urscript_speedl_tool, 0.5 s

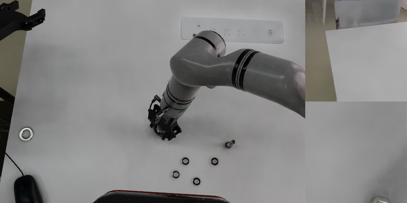R 18 763 152, -17 97 -16, 68 0 -73, 36. L -293 638 411, 26 58 77, 95 0 -32, 62. Camera 801, 0 96 28, 100 0 0

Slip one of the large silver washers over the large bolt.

speedl(in_tool([-0.001, 0.000, -0.001, 0.00, 0.00, 0.00]), a=5) # right
rq_move(45) # right
speedl(in_tool([0.000, 0.000, 0.000, 0.00, 0.00, 0.00]), a=5) # left
rq_move(0) # left
